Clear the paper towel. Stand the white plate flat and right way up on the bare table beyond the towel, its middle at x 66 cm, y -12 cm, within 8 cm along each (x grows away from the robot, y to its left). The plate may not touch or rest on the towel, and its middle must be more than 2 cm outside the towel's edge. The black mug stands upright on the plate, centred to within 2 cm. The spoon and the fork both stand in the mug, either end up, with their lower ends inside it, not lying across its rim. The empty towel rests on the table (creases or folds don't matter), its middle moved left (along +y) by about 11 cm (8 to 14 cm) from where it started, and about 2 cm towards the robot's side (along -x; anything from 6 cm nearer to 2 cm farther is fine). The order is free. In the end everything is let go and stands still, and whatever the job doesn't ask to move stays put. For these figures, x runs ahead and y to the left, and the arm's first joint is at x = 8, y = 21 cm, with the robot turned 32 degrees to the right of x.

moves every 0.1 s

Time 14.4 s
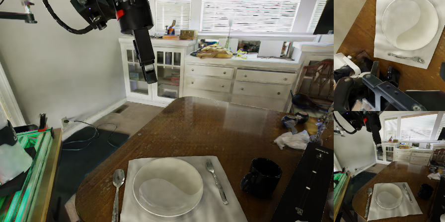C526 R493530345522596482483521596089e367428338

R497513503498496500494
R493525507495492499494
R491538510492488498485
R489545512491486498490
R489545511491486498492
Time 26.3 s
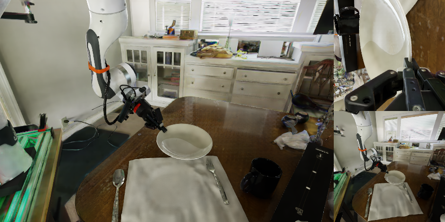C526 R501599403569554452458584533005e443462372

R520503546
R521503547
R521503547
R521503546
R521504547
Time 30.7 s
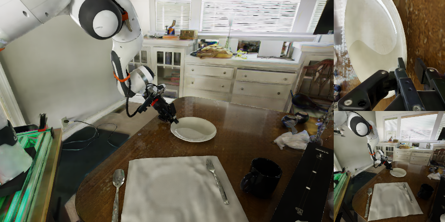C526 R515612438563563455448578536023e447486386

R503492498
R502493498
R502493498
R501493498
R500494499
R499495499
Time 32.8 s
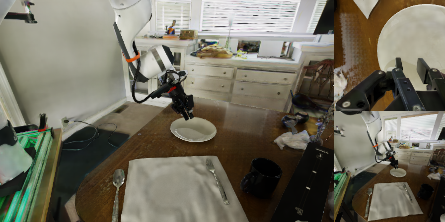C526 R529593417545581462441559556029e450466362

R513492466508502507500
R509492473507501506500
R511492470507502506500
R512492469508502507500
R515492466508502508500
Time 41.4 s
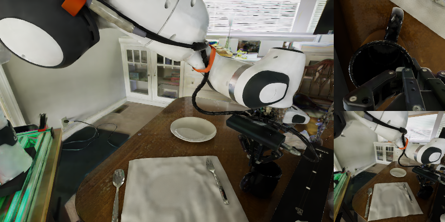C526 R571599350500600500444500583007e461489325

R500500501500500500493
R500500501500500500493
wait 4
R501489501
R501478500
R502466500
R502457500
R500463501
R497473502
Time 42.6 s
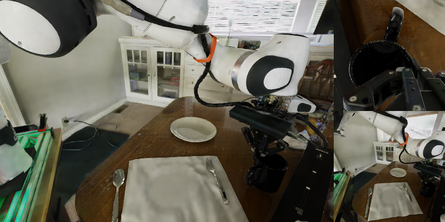C526 R573590349501600498443503582007e461486325

R496485503502500502493
R495492503503500502493
R496495503503500502493
R497494502503500502493
R498493501
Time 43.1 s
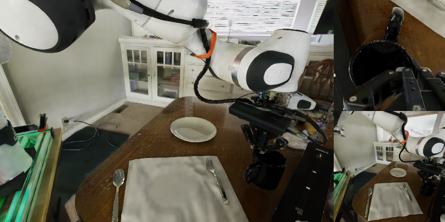C526 R572589350500600498444502583007e460484325

R499493500
R500495500
R501497500
hold
hold
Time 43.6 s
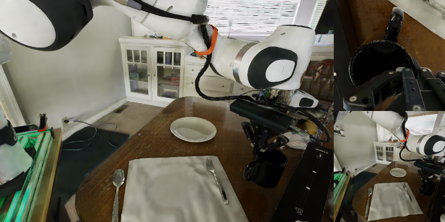C526 R571587350500600500444500583007e460484324

hold
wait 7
R495501512
R489501524
R482501537
R477500544
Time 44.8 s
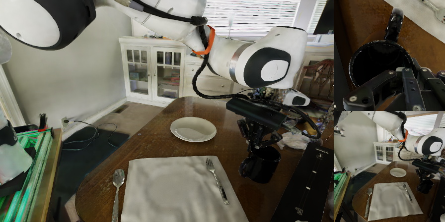C526 R570588355499600501442498581007e460483326

R476497542
R475495540499502498493
R474494538499503498493
R473494538498503498493
R478495527498503498493
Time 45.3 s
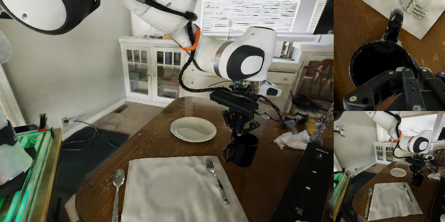C526 R562588373498600501442498581007e459478330

R478495528498502498493
R478495530499502498493
R476496535499503498493
R481496527499503498493
R480496529499503498493
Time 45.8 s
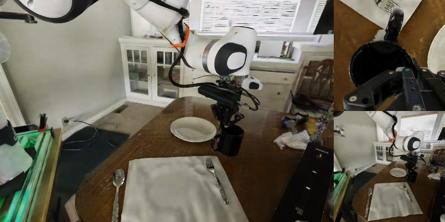C526 R555588386498600501442498581007e458475335

R479495531499502498493
R477495536499502498493
R481495528499502498493
R480495530499503498493
R479495531500503497493
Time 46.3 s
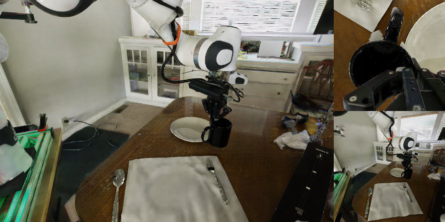C526 R549588398497600500442498581007e457473340

R477495535500503497493
R481495527500502498493
R480495529499502498493
R480494531499503498493
R478495536499503498493
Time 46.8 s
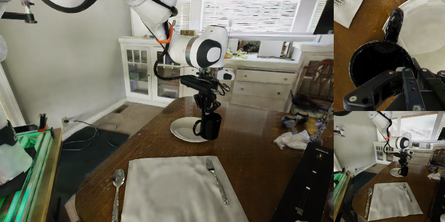C526 R542587411498600500442498581007e457471345

R482495528500503498493
R481496530500502498493
R481496531500502498493
R480497532500503497493
R480501532500503497493
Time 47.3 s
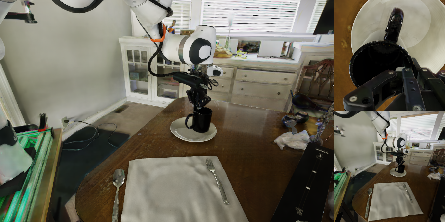C526 R536587423497600501442498581007e456471350

R483504528499503497493
R487506520499502497493
R493510511499502497493
R498513505500502497493
R501515501500503497493
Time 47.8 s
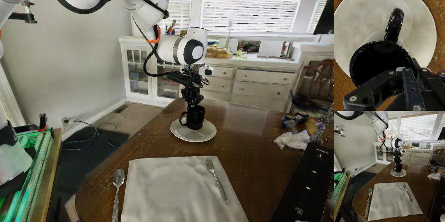C526 R531589431498600500442499581007e455472355

R502516501500503498493
R502513502500502498493
R502512503500502497493
R503511504500502497493
R504512503500502497493
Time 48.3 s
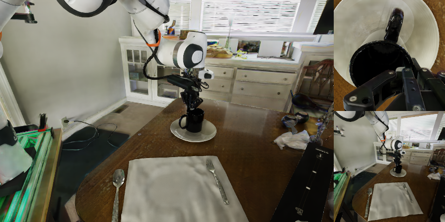C526 R530593431497600500442498582007e456473355

R504512503500502497493
R504510503500502497493
R505508503500502497493
R505506503500502497493
R506504503500502496493
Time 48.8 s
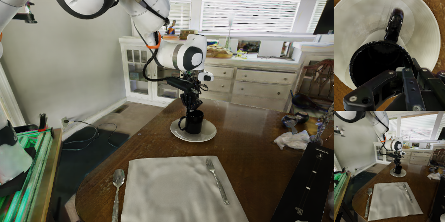C526 R530595431497600500442498582007e456474356

R506504504500502496493
R505504503500502496493
R504504502500501497493
R503503501
R502502500
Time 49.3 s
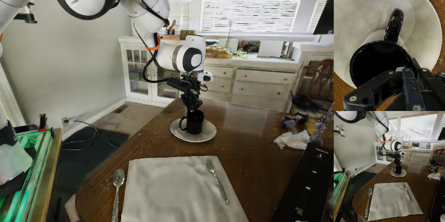C526 R531596432499600500443499582007e456474356

hold
hold
hold
hold
hold
R499499500500500500523
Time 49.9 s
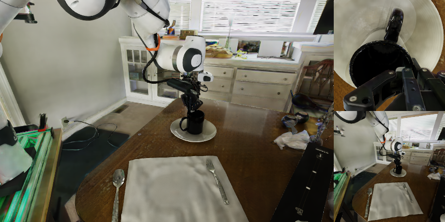C526 R531596432500600500443500583008e456474356

R499499500500500500523
R499499500500500500522
R498500499499500501512
R498500499
R498500499
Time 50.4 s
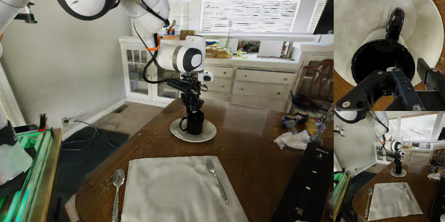C526 R531596432500600500444500583030e456474356

R498500499
R498500499
R498500499
hold
hold
hold
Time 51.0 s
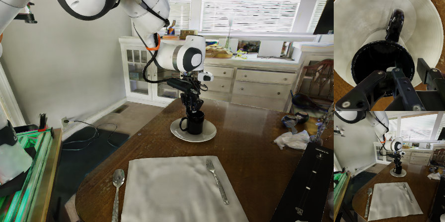C526 R531596431500600499443500582030e456474357

R500488499
R500476498
R501466490500496500500
R501459482500493501500
R501466467500488502500
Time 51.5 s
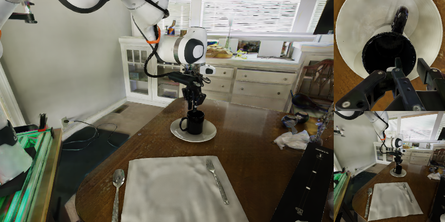C526 R534587430501600498441503581030e455471355

R500477456500484503500
R497488459500485503500
R496497457500483503500
R495500457500481503500
R495501459500481503500
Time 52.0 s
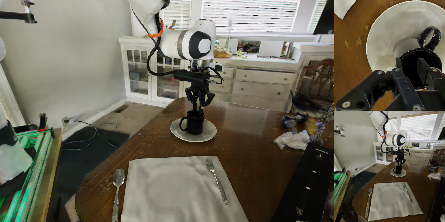C526 R536583414500600495427503568030e453466347

R497500456500480503500
R499499454500480502500
R500499456500480501500
R500501455500480501505
R501502454499479501505
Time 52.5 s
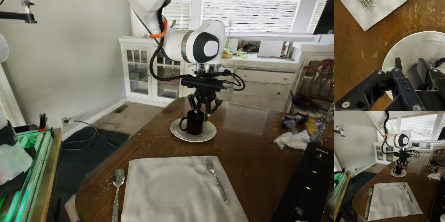C526 R539584397498600494414501551033e452464340

R501503457499480500500
R502505457499479500500
R502507456500478500500
R502507459500479500500
R504508458500479500500
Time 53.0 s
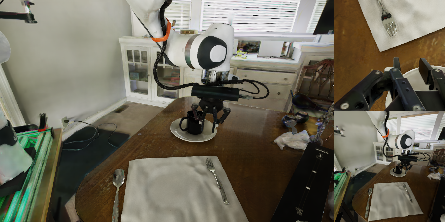C526 R540586380497599490405500530035e452463333

R505510459500479499500
R505510462501479499500
R505512463501480499500
R505512467501482499500
R505512472502483499500
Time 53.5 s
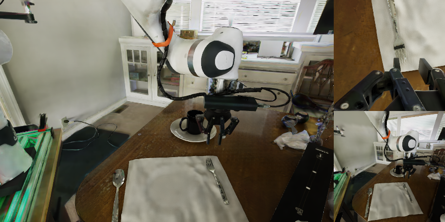C526 R542588364498599487400499510035e451463327

R505512478502485499500
R504510486502489499500
R504510490502490498500
R504510492502491498500
R504510492503492498500
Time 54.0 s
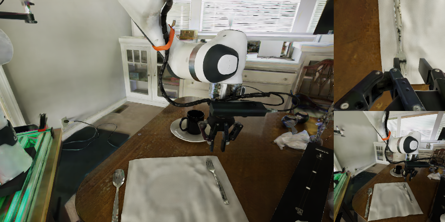C526 R543590358499599486400499499035e451464324

R503510492503492499500
R503509492503493499500
R504509492503493498500
R504509493503493498500
R504509496503494498500
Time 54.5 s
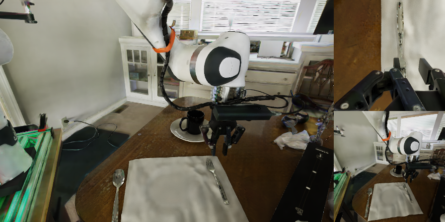C526 R544591354499599486400498494035e450464323

R502508498503495498500
R502508501503496498500
R502507502503496498500
R502507502503496498500
R502507502503496498500
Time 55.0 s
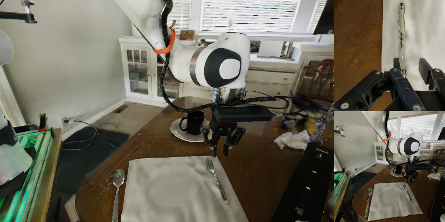C526 R544591354500599486400499492035e450465322

R501506501502497499500
R500505500
R500502500
hold
hold
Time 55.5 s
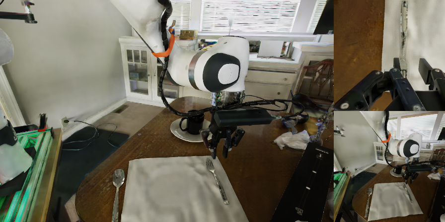C526 R544593354501599488401500490035e451465321

hold
R500507501497500500500
R499515502494500499500
R498528504490500499500
R498536506488501498500
R500531507491502498500
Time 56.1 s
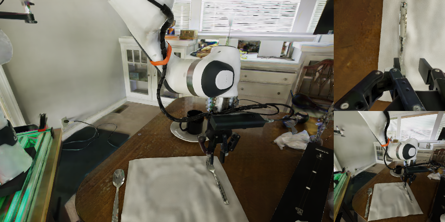C526 R542600354502598480401499487035e453468325

R504528506493502498500
R507523503494502498500
R509521500495503498500
R509519500495503498500
R508514501496503498500
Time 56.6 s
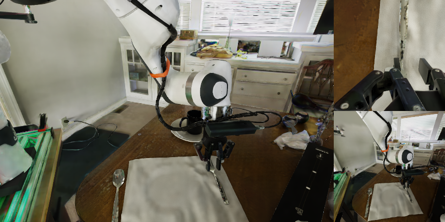C526 R542608355502596474401499486035e456472329

R508512502497503498500
R508511502498503498500
R508511501498503499500
R507512501499503499500
R507512501499503499500
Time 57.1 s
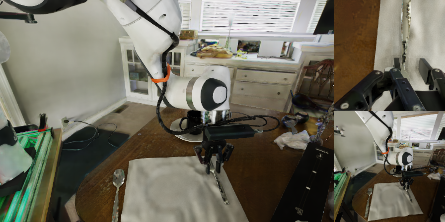C526 R542612355502596472401498486035e458475330

R507511501499503498500
R507508501498503498500
R507505501498503498500
R507502502498503498500
R507501502499503498500
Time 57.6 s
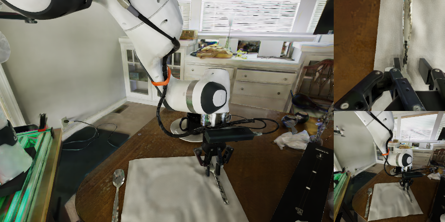C526 R542614355503596472401499486035e458476331

R506501501499503499500
R505502501
R503502500
hold
hold
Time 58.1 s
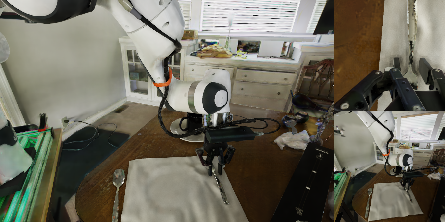C526 R544614356503596472401500488035e459478332

R498499499
R498498499
R498498500
R498498500
R498499501
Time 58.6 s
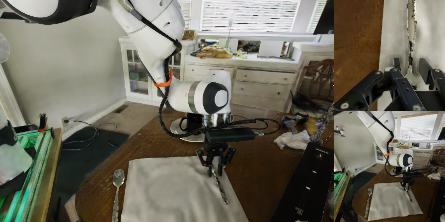C526 R544614355503596471401500489035e459478332

R499499501
R499499501
hold
R499499500500500500465
R499499500500500500465
R499499500500500500469
R499499500500500500478
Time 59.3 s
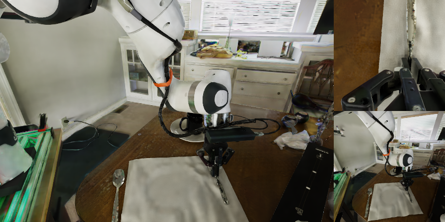C526 R544614355503596471401500489011e459478332

R499499500500500500488
R499499500500500500490
R499499500500500500490
R499499500500500500490
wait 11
R499491501
R499484501501501500490
R499474507503503499490
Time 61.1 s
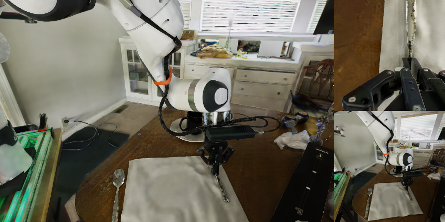C526 R544613356503596471401500488011e459477332

R499467512506505498490
R498463520510509496490
R498462527514512495490
R498464534517514493490
R499465538519515493490
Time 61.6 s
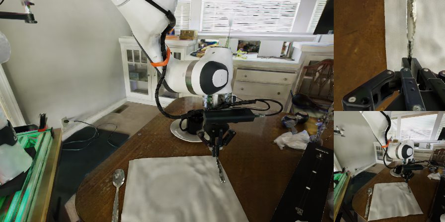C526 R545600364506598481400506500010e455469331

R499466539520516492490
R500466540521516492490
R500466540521517491490
R501465539521517491490
R501464539521517491490
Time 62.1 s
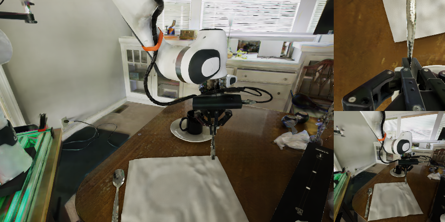C526 R546587382516599506404514524010e449461328

R502463539521517492490
R503462538521517492490
R504461538520517491490
R504461538520517491490
R504460538520518491490
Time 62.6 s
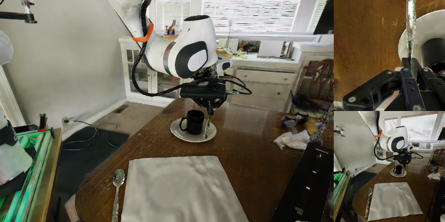C526 R546574399529592525413515547010e445455329

R504463538520517492490
R505465539519517492490
R506475528514513493490
R507479529514513493490
R509481530514514493490
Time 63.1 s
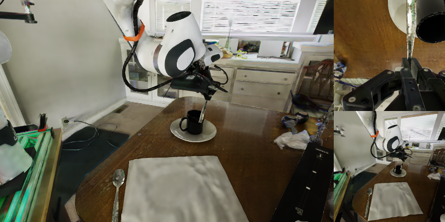C526 R546565412541584537423510563010e443452334

R509483525512512493490
R509485525511511494490
R509485523510510494490
R509487520509509494490
R508489517508508495490
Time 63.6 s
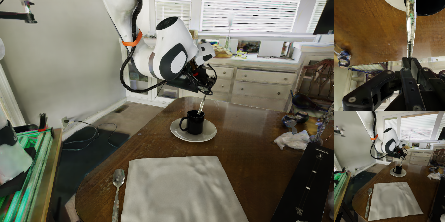C526 R547561424552574543433504574010e442452347

R506492511505505496490
R506493508504504497490
R507494506504504497490
R507494505504504497490
R506495507504504497490
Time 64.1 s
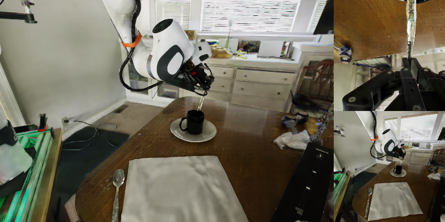C526 R548559428556570544437501578010e442452353

R505496508504504497490
R504496509504504497490
R504497506503503497490
R504499503501501498490
R505500500
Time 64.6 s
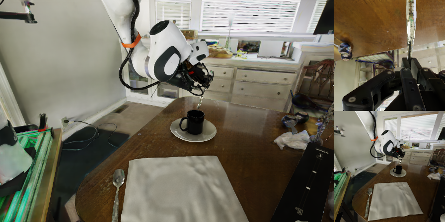C526 R548558431558568545440499580010e441452357

R505500498
R505500498
R505500499
R505500500
R504500501
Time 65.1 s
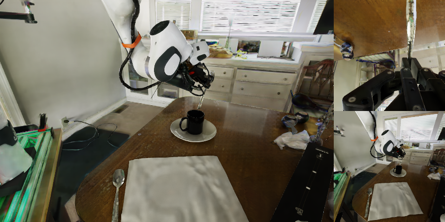C526 R548558430559568544440500580010e441452357

R503500502
R503500502
R503501502
R503501501
R503501501
R502502501
R502502501
R501502501
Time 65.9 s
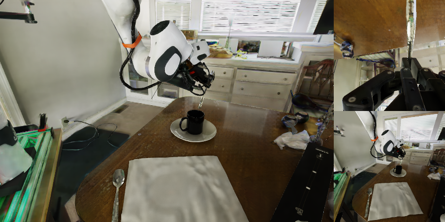C526 R549558430559567544440500580010e441452357

R501502500
hold
hold
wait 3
R498510498
R496520497
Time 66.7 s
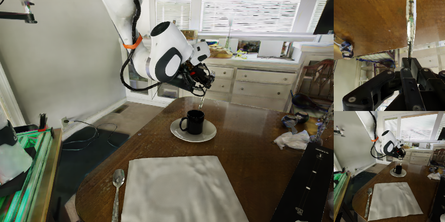C526 R549559430559567544440500580010e442453358

R494534495
R491543493
R492537495
R492535495
R493529495
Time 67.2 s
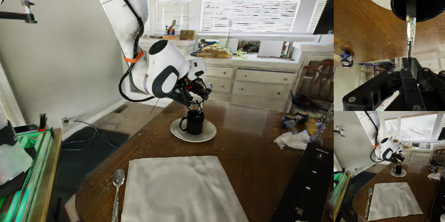C526 R547573428559568544440500580010e447460360

R494525496
R495521497
R497514498
R498512499
R499509499
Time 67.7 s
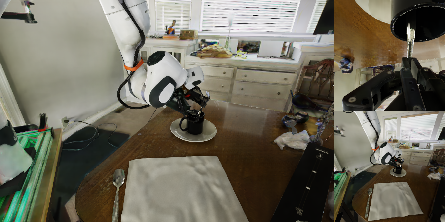C526 R545580427559568544440500580010e449464362

R499509499
R499509500
R499510500
R499510500
R499508500
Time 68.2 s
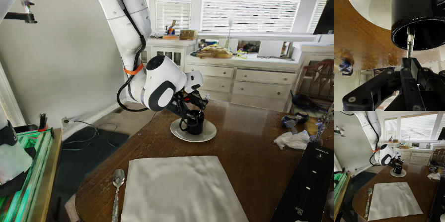C526 R545583426559568544440500580010e450466362

R499505500
R500502500e503503497
Re502502497
R500499502
R499499503
